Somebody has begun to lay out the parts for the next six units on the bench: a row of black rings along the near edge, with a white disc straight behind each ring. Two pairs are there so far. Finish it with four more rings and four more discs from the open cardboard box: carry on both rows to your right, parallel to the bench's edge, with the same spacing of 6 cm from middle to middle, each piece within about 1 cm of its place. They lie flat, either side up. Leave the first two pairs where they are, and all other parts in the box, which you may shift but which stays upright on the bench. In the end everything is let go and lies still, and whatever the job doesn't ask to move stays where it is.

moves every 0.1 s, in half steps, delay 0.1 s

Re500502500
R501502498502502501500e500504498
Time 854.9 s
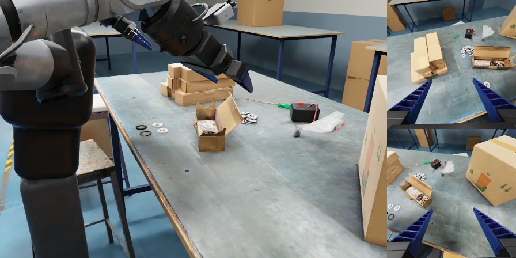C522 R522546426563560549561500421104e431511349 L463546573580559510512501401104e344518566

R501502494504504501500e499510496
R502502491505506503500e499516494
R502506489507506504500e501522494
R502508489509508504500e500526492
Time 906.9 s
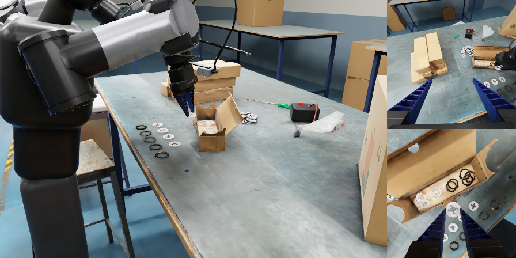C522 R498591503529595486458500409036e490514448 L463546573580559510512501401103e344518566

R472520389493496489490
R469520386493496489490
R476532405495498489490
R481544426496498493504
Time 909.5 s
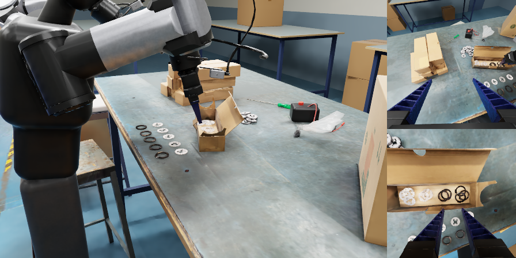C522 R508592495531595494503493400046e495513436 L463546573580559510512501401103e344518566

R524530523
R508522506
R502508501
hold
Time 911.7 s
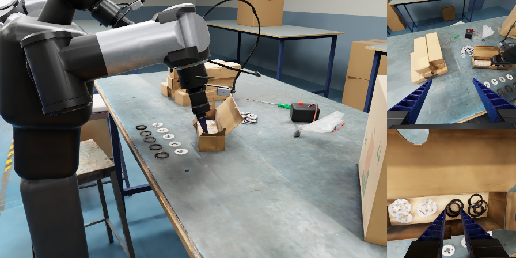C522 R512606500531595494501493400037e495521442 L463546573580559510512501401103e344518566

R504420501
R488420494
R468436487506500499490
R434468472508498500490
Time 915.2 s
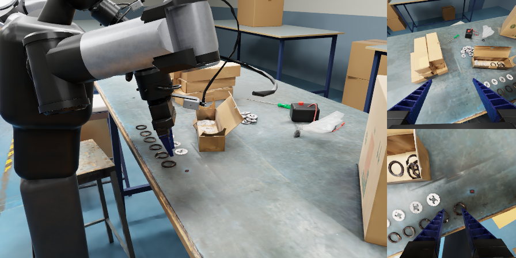C522 R487602463528596501497502400045e499515408 L463546573580559510512501401103e344518566

R555452602509518496500
R556454600509518496500
R557468602507512496500
R557478604503506497500
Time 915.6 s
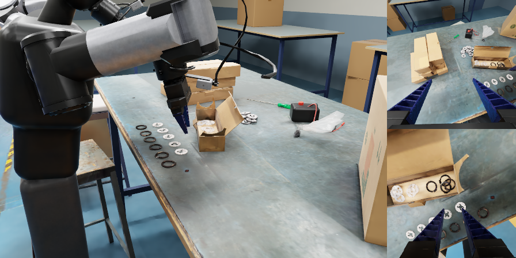C522 R498593483531595503486507401045e498513421 L463546573580559510512501401103e344518566

R557488604
R559494603
R552506593
R548510583
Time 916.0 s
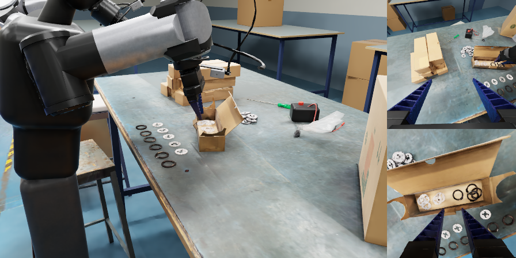C522 R509592504532595503486508401045e495516437 L463546573580559510512501401103e344518566

R533520554
R519528526
R508520506
R500508502
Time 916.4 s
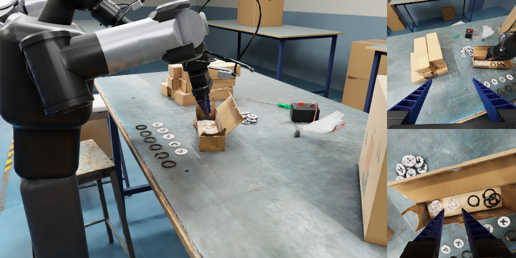C522 R514595514532595503484509402045e492520447 L463546573580559510512501401103e344518566

hold
hold
R500512502502498500500
R500524502501494498500
R498540499503490495500
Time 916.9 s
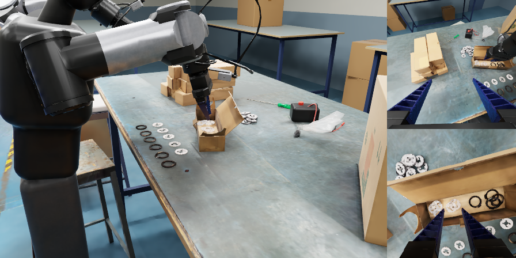C522 R515597515533594504486509401045e492521447 L463546573580559510512501401103e344518566

R500548498505488495500
R497540495501490498500
R497526497
R500516500
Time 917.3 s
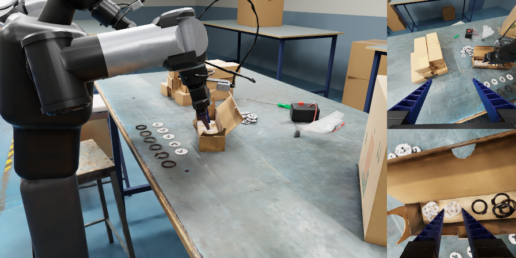C522 R514605514535593508493511401045e494524445 L463546573580559510512501401103e344518566

R500516500
R500510500500500500484
R500504500500500500484
R498502500500500500491
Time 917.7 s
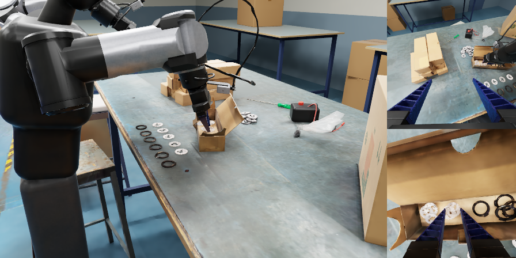C522 R515607514535593508493511401039e494525445 L463546573580559510512501401103e344518566

R498502500500500500493
R500502500500500500493
R500502500500500500493
R498490500
R498478500
R498442500
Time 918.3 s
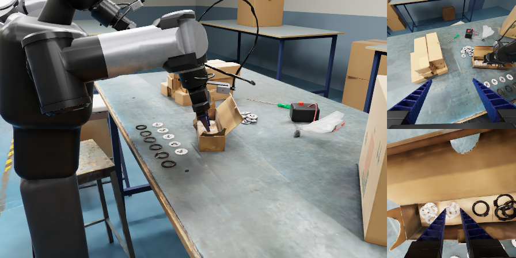C522 R514606514535593508493511401037e494524445 L463546573580559510512501401103e344518566

R502416500
R482420492498500500490
R459438481494500501490
R429468467490500500490
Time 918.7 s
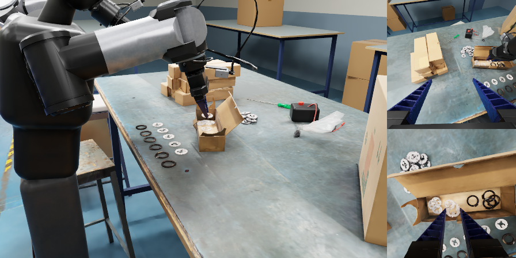C522 R511593513534594506492509401036e493518444 L463546573580559510512501401103e344518566

R410490459485500499490
R426502466488496501490
R452500478492496500490
R479498489
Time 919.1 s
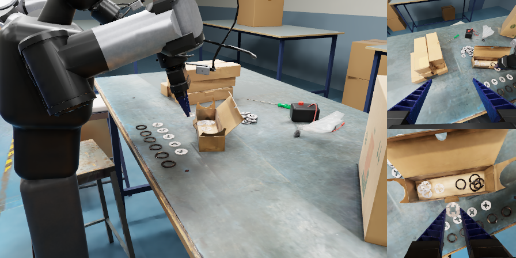C522 R497591506534594498492501400036e492514445 L463546573580559510512501401103e344518566

R491496498
hold
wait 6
R501502485
R501504471
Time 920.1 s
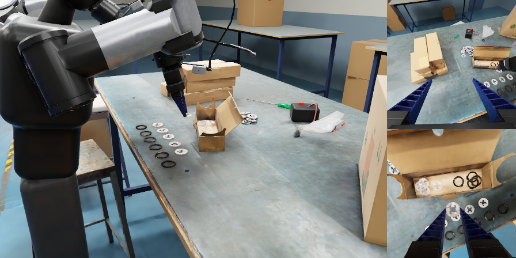C522 R495591504534594497493500400036e492513444 L463546573580559510512501401103e344518566

R506510437500500498490
R506514410499500496490
R505518390499500496490
R504518386499498496490
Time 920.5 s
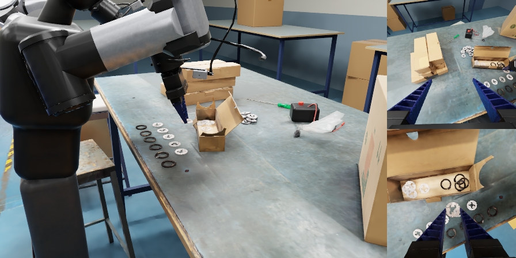C522 R496592491536593497492500400036e495512433 L463546573580559510512501401103e344518566

R506518384499498494490
R504518384
R499532410499498496490
R499546434
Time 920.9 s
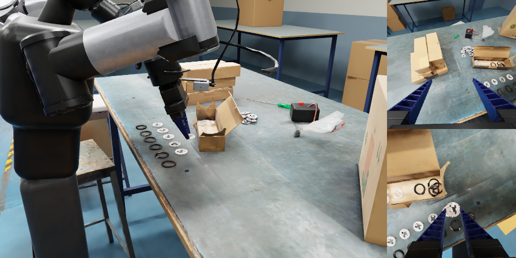C522 R497595470539592498493501400036e498511415 L463546573580559510512501401103e344518566

R496558464
R499562486
R497546497
R497530497
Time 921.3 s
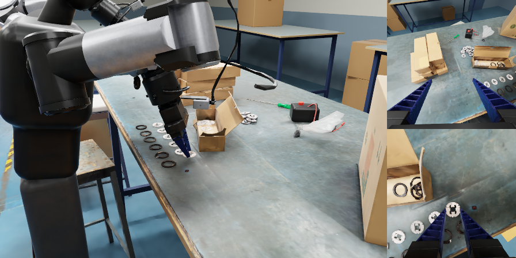C522 R497606462541591498493501400036e499516409 L463546573580559510512501401103e344518566

R500514500500502500514
R500508500498502500509
R502502500500500500505
hold
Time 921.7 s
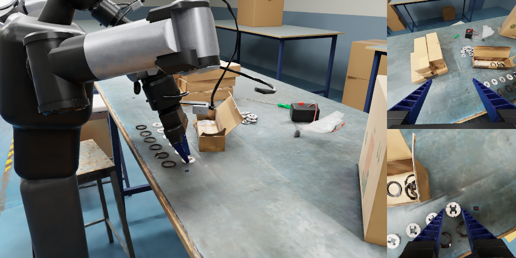C522 R497608462540591497493500400046e500518410 L463546573580559510512501401103e344518566

hold
hold
hold
R500486500
R500470500
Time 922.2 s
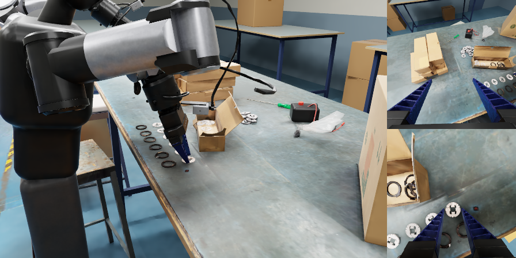C522 R497608462540592497493500400045e499517410 L463546573580559510512501401103e344518566

R501436504500494502540
R500410502501490504540
R503390505502478508540
R503384505501468512526
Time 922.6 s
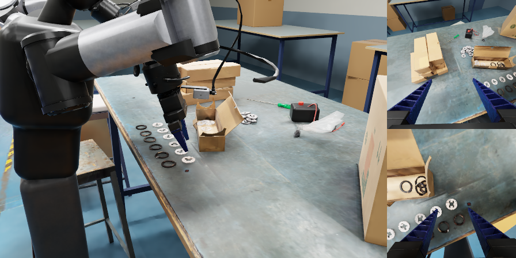C522 R496595461536593499500499400083e497511405 L463546573580559510512501401103e344518566

R506410507504478509514
R506440507503488505500
R502474501500494502500
R503490503
